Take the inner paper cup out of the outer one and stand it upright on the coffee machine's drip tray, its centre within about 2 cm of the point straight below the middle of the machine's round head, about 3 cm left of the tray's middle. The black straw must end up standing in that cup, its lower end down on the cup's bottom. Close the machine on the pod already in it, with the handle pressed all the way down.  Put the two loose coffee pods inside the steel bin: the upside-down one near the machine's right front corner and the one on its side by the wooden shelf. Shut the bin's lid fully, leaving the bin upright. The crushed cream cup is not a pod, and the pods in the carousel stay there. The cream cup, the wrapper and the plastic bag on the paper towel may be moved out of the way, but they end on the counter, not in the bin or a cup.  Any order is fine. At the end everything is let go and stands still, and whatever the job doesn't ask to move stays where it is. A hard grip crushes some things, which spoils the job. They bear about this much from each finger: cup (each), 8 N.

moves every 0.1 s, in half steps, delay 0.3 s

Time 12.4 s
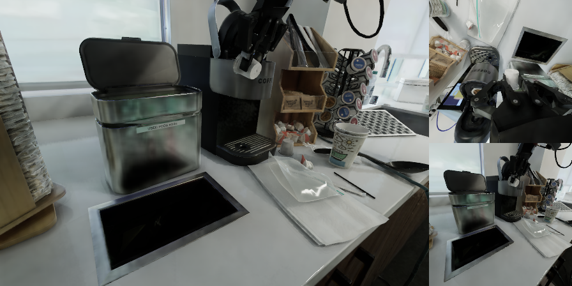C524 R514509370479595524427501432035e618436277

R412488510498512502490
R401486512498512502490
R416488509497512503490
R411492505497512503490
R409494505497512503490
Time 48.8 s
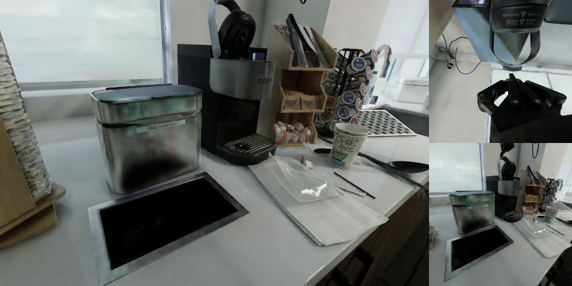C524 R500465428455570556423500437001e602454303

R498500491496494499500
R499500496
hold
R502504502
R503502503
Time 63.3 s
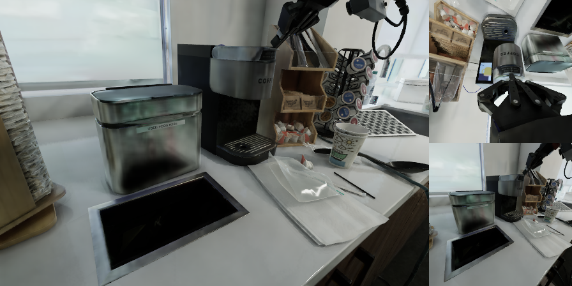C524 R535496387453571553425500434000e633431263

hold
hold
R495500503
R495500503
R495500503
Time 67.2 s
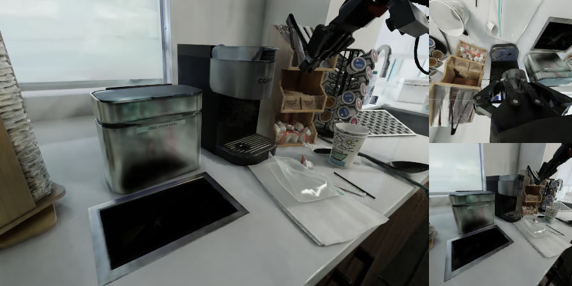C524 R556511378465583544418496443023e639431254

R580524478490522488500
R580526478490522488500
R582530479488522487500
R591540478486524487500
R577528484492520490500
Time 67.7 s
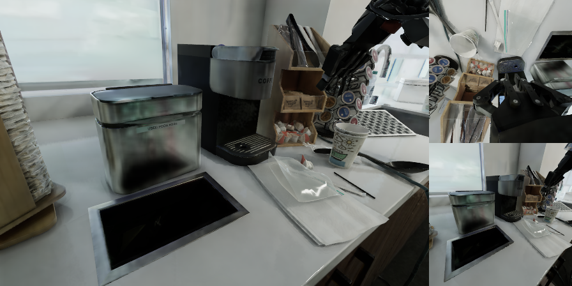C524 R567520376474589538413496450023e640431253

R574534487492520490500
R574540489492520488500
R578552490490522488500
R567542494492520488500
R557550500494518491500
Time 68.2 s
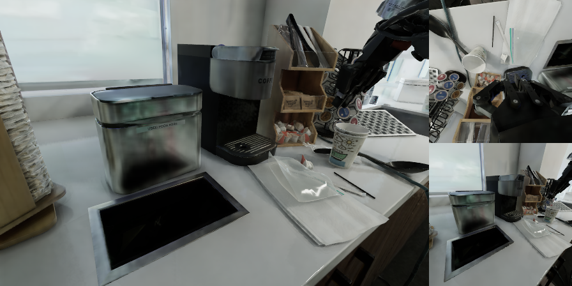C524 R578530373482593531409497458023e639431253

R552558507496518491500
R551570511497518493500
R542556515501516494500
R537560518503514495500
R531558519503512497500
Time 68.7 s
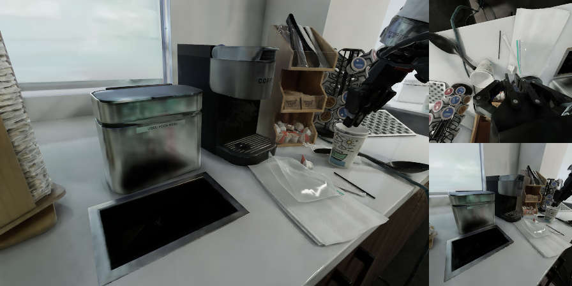C524 R587544371489596524406498465023e637431258

R529558518505512497500
R527548518505512497500
R521540517505510497500
R517528516507508497500
R513520515506508499500
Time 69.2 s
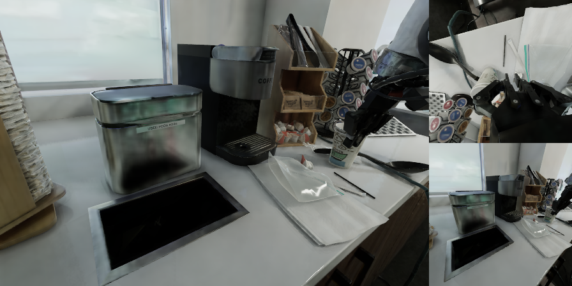C524 R591556372491597522405498468023e635432265

R514514513508506500500
R514510513508506500500
R512508511508506500500
R512506511506506499500
R512506511506506499500
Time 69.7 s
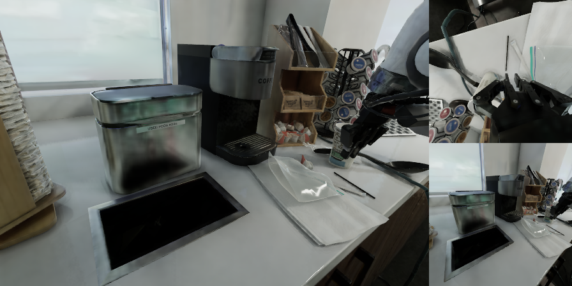C524 R592563373492597521405499469023e632432271

R512502511506506499500
R512496511508506500500
R510490510508506500500
R510486510508506500500
R510484510508506500500
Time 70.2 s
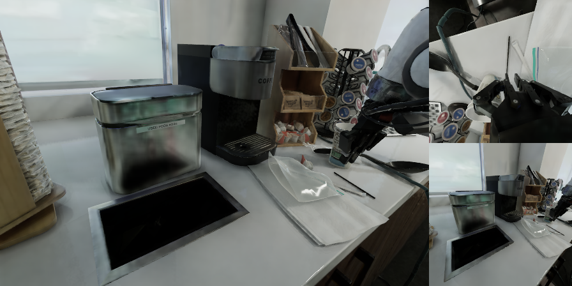C524 R592566373492597521405499469023e631433274

R510484510508506500500
R509486506506506499500
R506488501
R503490497
R501492496
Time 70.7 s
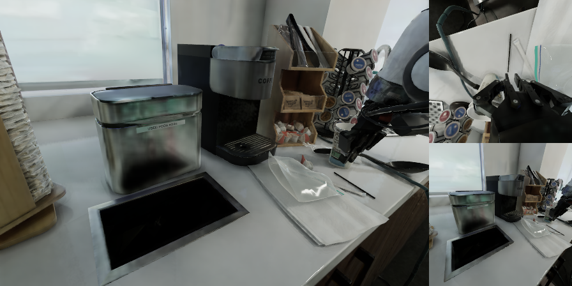C524 R593566374492597524404500471023e631433274

R499494496
R501496496
hold
hold
hold
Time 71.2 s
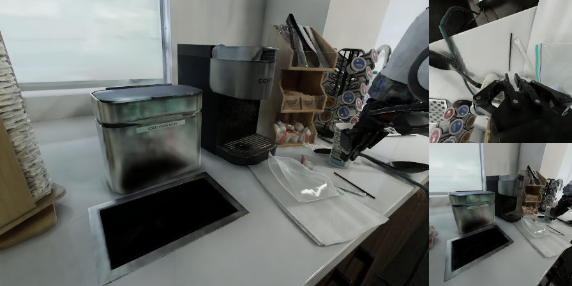C524 R593564374493596525404500472023e632433273

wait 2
R498514502
R497524503
R494544507
R493564513
R493570515
R492568517
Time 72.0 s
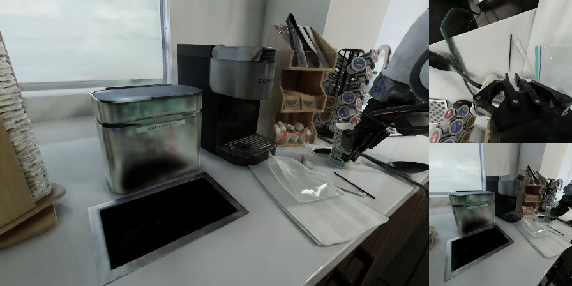C524 R593566373493597525404500472023e631433274

R492560517
R492550519
R494534519
R493522521
R495512522
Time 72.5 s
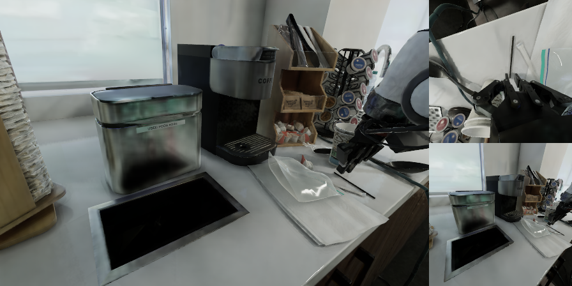C524 R593575373493597525404500472023e629435280

R495508522
R496508520
R496508518
R497508516500500500478
R497508512500500500478
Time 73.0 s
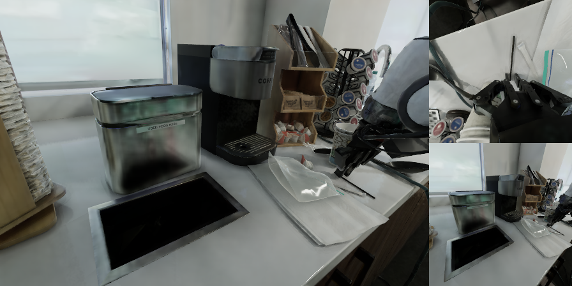C524 R593577374493597525404500472023e628436284

R498506508500500500482
R502502502500500500491
hold
R503500497
R503500497
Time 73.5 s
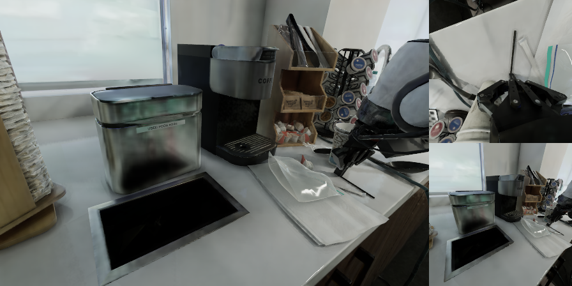C524 R592578376493597525404500472002e627436285

R503500497
R503500497
R501500496
R501500494
R502484492
R503466488
R504432482
R505398477
R502364472
R495342466
R485330464
R477324462
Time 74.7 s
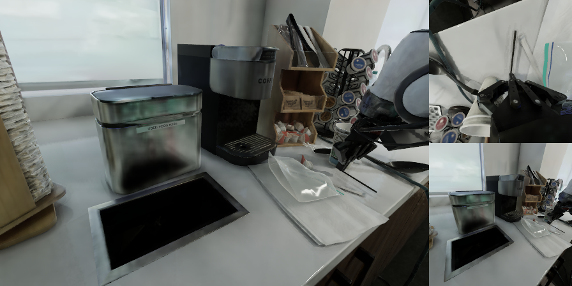C524 R593570377494597525404501473002e630434278

R471324465
R468328467
R473378472
R479426475
R484470478495498503499
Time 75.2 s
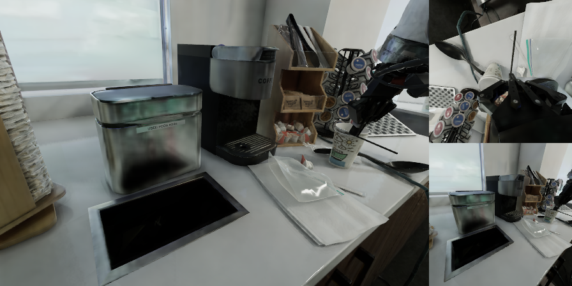C524 R591540374494596526404502472002e637431259

R483492482493500503499
R483496484493498503499
R483496486495498503499
R484494490
R489492494
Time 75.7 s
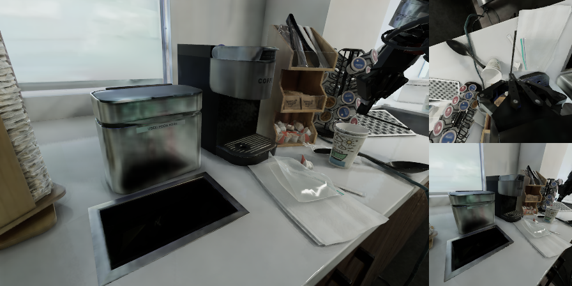C524 R591532372494596526404502472002e640432251

R497494497
R500494500
R502496500
hold
hold
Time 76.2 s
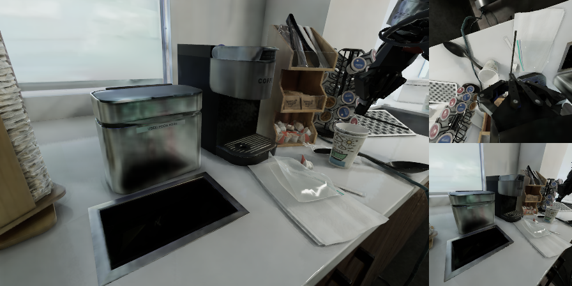C524 R588531371493597525404500472002e640432251

R504500499
R504500499
R504500499
R504500499
R504502499
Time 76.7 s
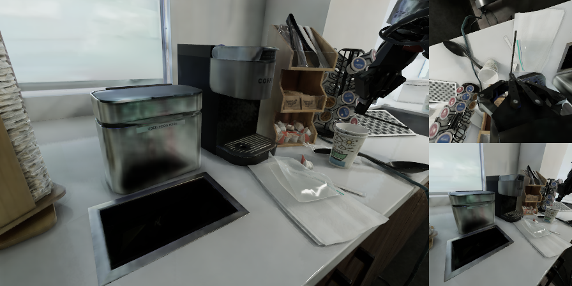C524 R589531371493597525404500472002e640432251

R504502499
R504502499e500500500
R506504499500502498499e502500500
R511504498501504496499e504500501
R516506499502506492499e508500502
R522506501503508488499e510500502
R528506502506512483499e513500505
R532506503508514481499e517500506
R534506505511516478499e519500506
R537506508515518479499e523500507
R541504511517518477500e523502507
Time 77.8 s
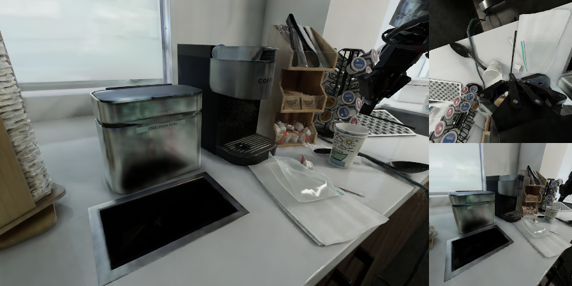C524 R594531372501597526404508475001e642432252

R542502515521520478500e525502509
R543500517523520476500e527502510
R542496521527520477500e528502512
R542494525531518478500e530502513
R538490531537518481500e530504515
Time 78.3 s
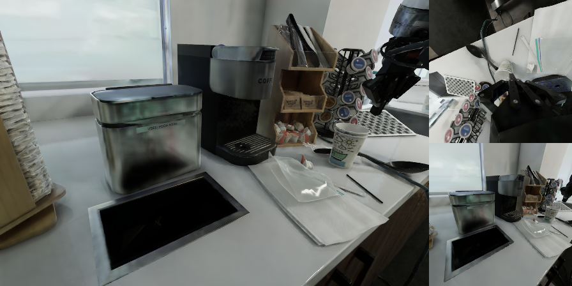C524 R603532375518592534404524486000e645432254

R533486536541516482500e529504516
R528482539542514484500e529504518
R522480541546512487500e528504520
R513476544549508492500e528504520
R506474546550506494500e528506522
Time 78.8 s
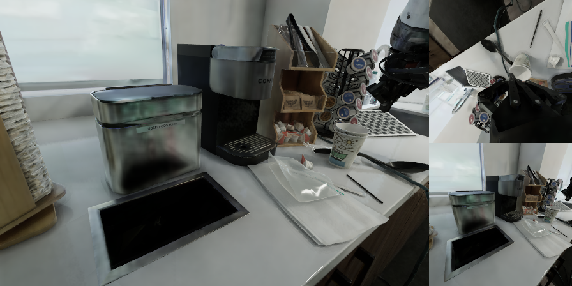C524 R612530381533581548407537500000e649432256

R498472547551502499500e528506522
R490470547551498501500e526506524
R480470545552494505500e526506524
R472468543552492507500e523506525
R463468541549488510500e523506525
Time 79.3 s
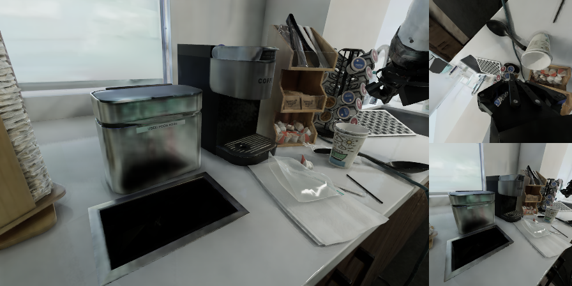C524 R616525390540562567410541516000e653433260

R455470537546486514500e521506525
R450470534546482516500e521508525
R447472529541480517500e519508525
R444476523539478517500e518506522
R443478518535478518500e516506522
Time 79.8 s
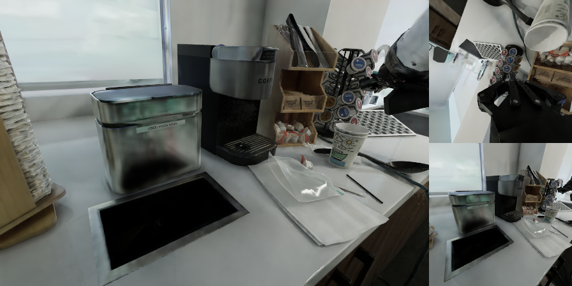C524 R613519399535541584408532522000e656434265

R442480514531478517500e514506519
R443484510527478518500e514506519
R445486507523478515500e513506517
R450488504519480514500e511506515
R455492499514484511500e510504510
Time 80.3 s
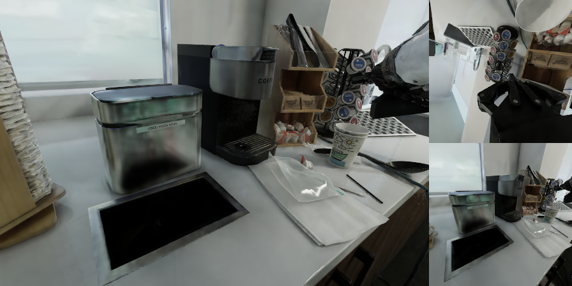C524 R607515404523525594404520519000e658435268

R462494496510486510500e510504508
R468496495507488508500e509504506
R473498494505490505500
R477500495505490505500
R477500495505490505500
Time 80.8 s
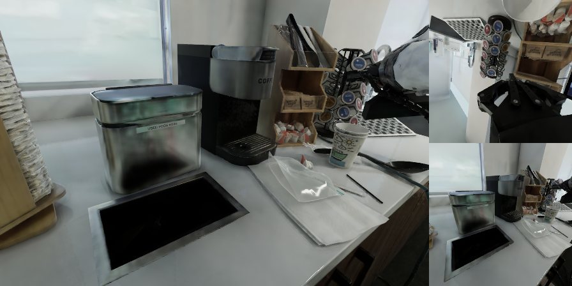C524 R603514405517519597402515515000e659435270

R477502493505492505500
R481502494503494503500
R487502495
R494500499
hold
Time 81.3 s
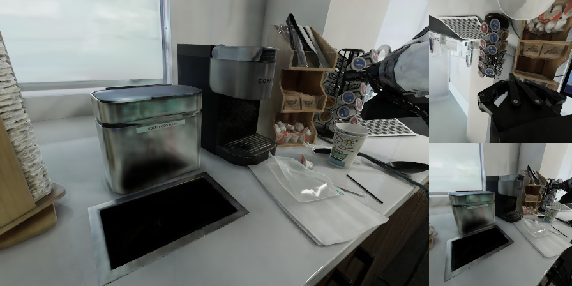C524 R601514404514518597402513512000e659435270

hold
hold
hold
hold
R502500500e502500498
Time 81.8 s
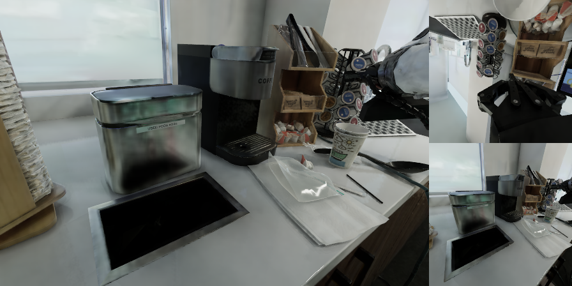C524 R600514404514517598401512512000e659435270

R506504499497502497500e500500498
R515508497493506496500e499498496
R524514495487510493500e495498493
R535522491480514488500e492496490
R544528487475518484500e488494487
R547532483471518482500e483494484
R549538480465520480500e479492483
R548546476461520481500e473490484
R547552469455520482500e468490485
R542556466450518483500e462488486
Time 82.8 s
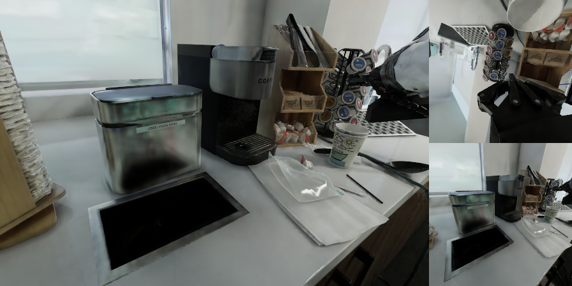C524 R608518402525527593404520520000e659435269

R537560463448516485500e458488487
R529560461445512488500e453488488
R521562459444510492500e451488491
R513560458442508496500e448488495
R505560458443506500500e445490498
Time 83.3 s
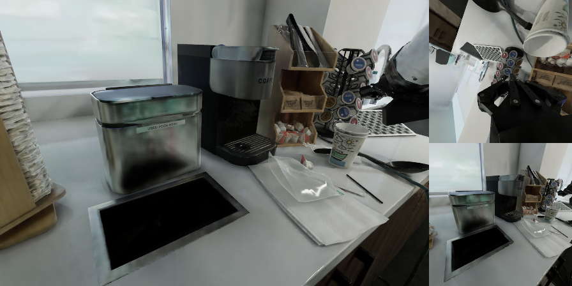C524 R618529393541551576410536524000e656434266

R494558460442504504500e444490502
R486556462443500508500e443490506
R477554464446498513500e443492508
R470550467450496516500e445492511
R463548472453494521500e446494513
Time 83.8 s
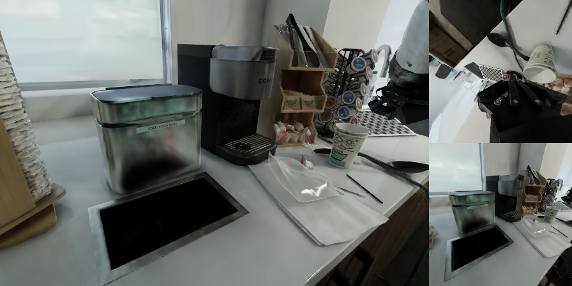C524 R620539382544572553411542516000e652433263

R456544476456494523500e448494515
R451540481460492526500e449496518
R448536487465492529500e451496520
R446532495469490530500e454498523
R447528501473492531500e456498523
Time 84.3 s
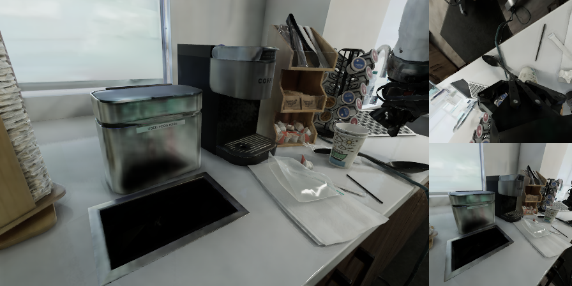C524 R616547372533590529406534502000e647432262

R448524505477492530500e458498524
R450520512484492529500e460500524
R452518516486494528500e464500525
R455516519490494527500e468500526
R460514522493496523500e470500526
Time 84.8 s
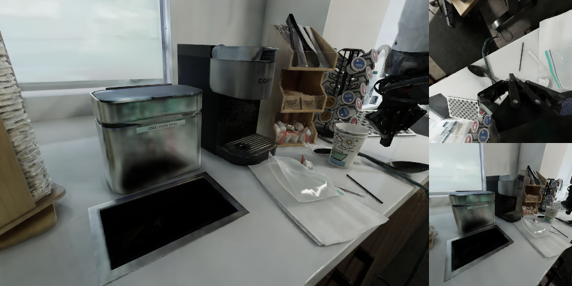C524 R608551367515598513402516493000e643432263

R466512523496496520500e472500525
R472510525497498516500e474502525
R476508526497500512500e477502524
R482508527500500508500e479502522
R484506525501500506500
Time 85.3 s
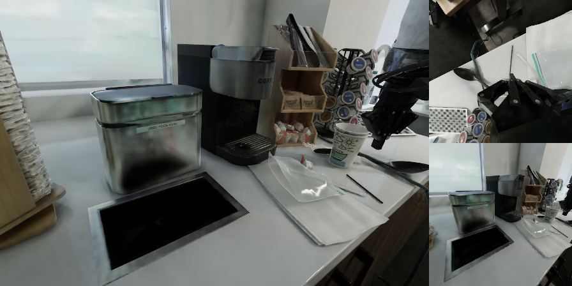C524 R602552366503600507401504489000e641431264

R486508526
R486506526
R486506526
R489508522
R494506517
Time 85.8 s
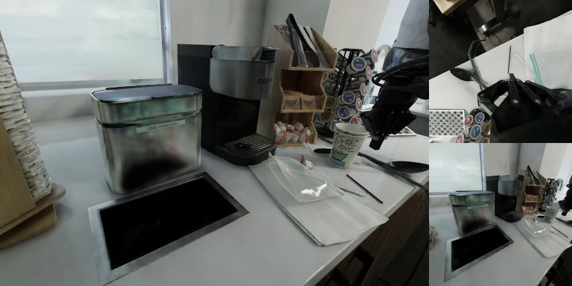C524 R601552366501600506401502488000e640431265

R496504509
hold
hold
R501496496
R501498496
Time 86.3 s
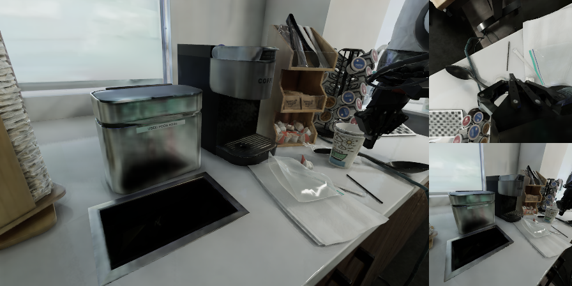C524 R600553370499600507401500489000e638432267

R501498494
R501498494
R501498494
R501498494
R501498494
R501498494
R501514496500500500522
R501530496500500500522
R500560498500500500519
R500586502500500500509
R499580506
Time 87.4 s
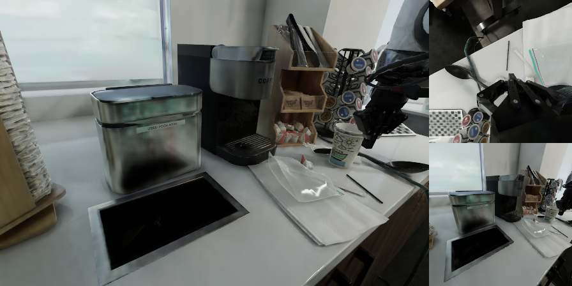C524 R600554369499600507401500489018e637432269

R500582508
R499574512
R499568512
R500558510
R500552508
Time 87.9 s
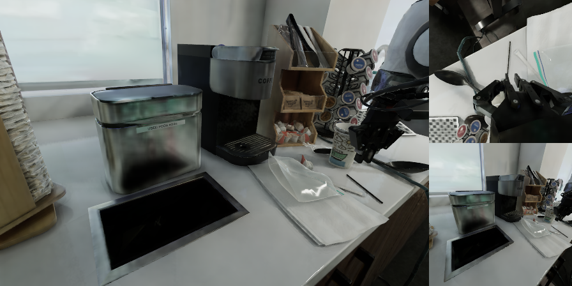C524 R600565369499600507401500489023e634433273

R500544508
R501540506
R501534506
R501532506
R501532504
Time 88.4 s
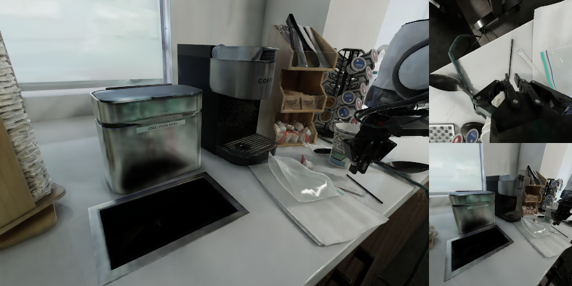C524 R600573370499600507401500489023e630434279

R499532504
R499530504
R499524504
R499518504
R499514504
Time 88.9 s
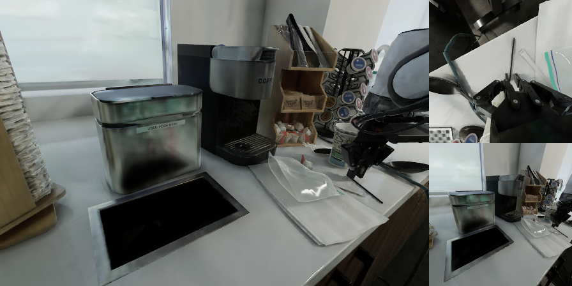C524 R600577370499600507401500489023e628435282

R499512504
R499512504
R499508504
R497506503
R497502503
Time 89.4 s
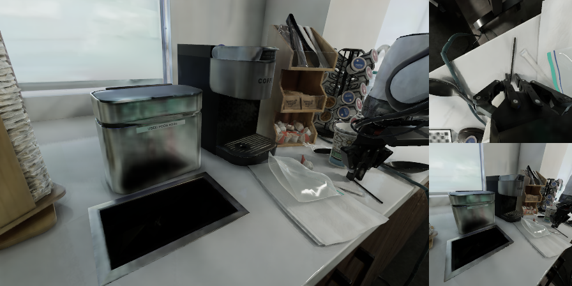C524 R600578370499600507401500489023e628436283

R497502503
hold
hold
hold
hold
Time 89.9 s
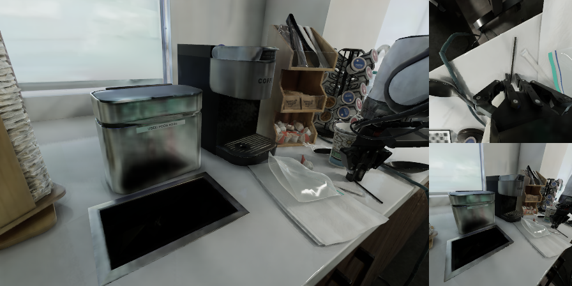C524 R600579370499600507401500488023e627436284

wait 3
R502506498
R502510498
R502510498
R502510498
R502510498
R502510498
R502510498
R502510498
R502510498
R502510498
R502510498
R502510498
R502510498
R502510498
R502510498
R502508498
R502504498
R502504498500498500478
R502504498500498500478
R503506497498500500482
R505504497498500500491
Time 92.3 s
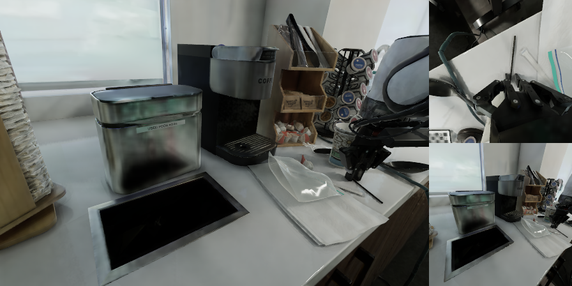C524 R599579371499600507401500489019e627436284

R505502495
R505502495
R505502495
R505502495
R505502495
R505502495
R505502495
R505488495
R505472495
R506440493
R504408493
R500370492
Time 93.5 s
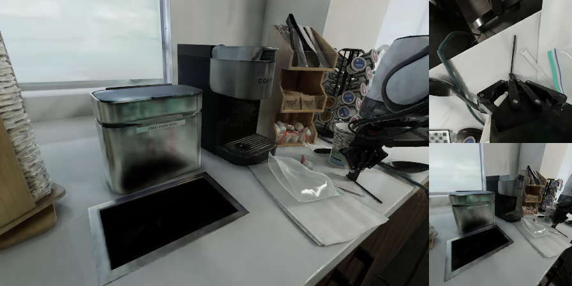C524 R599579371499600507401500489002e628436283

R500344492
R501322488
R503314484506502499498
R505358485507504497498
R506358483507504497498
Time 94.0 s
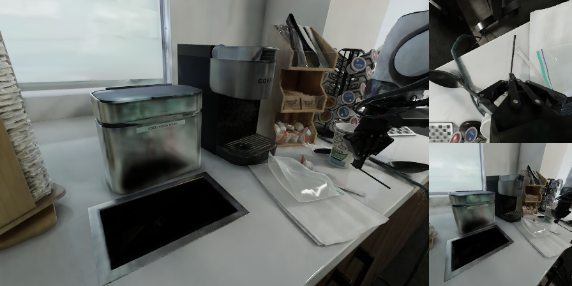C524 R599563370498600504401499487002e633433275

R506354483505504495498
R505384487505506495498
R506416493508506493498
R509452496508506493498
R511474496506506493498
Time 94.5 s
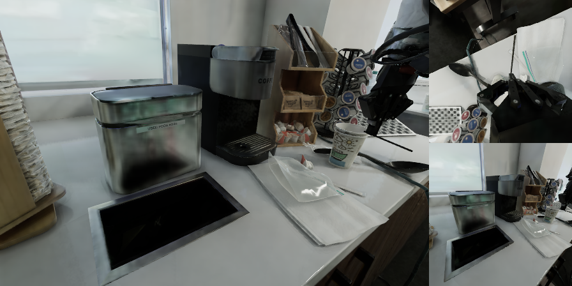C524 R598539368496600504401497486002e640431262

R511480496506506493498
R511480498506506493498
R507480497505506495498
R505482497503504497498
R505488497
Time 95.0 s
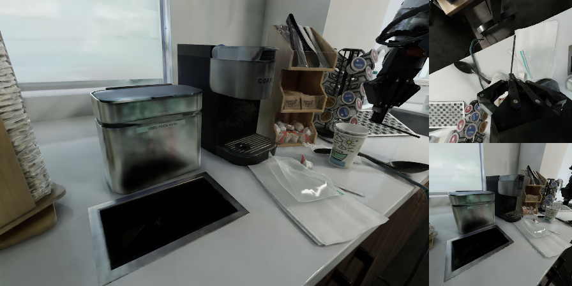C524 R598535368498600505401499486002e642431259

R504494499
hold
R502504500
R500506500
R498506500
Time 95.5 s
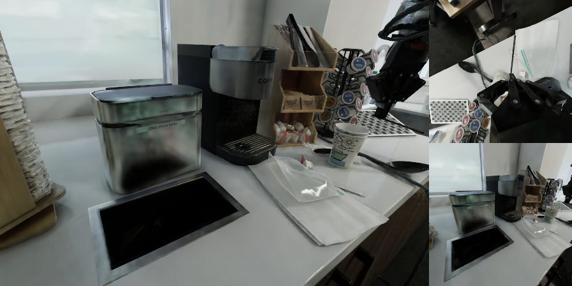C524 R599533367499600507401500488002e643431257

R498506502
R500506502
R500506502
R500504502
hold
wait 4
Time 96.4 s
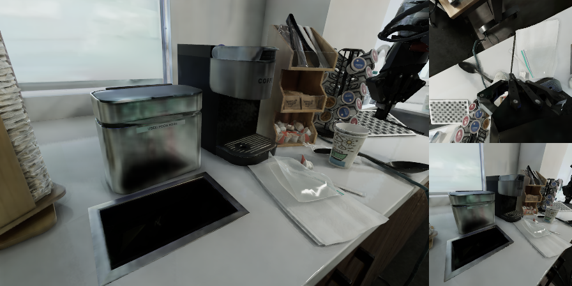C524 R599533367500600506401501488002e643431257

R502500502e502500498
R505500503502502498498e502500498
R513502505503504495498e504500499
R523504507506506489498e508500500
R531506507508508483498e510500500
R537508508510510480498e514502501
R540510506513512478498e518502502
R541510509515514477498e520502500
R545506512520514476498e522502501
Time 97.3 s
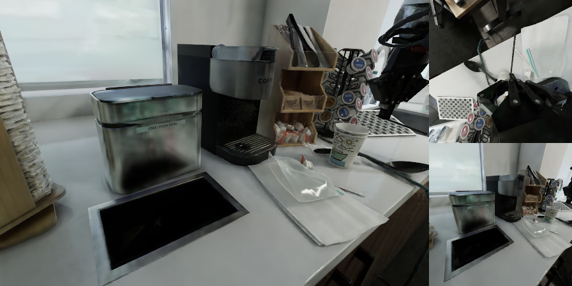C524 R604533369508599510401509491002e643431258

R546504514524514474498e527502500
R547500518528514473498e529504500
R544496522532512474498e533504501
R540492525536510477498e535504499
R535488528539508480498e537506500
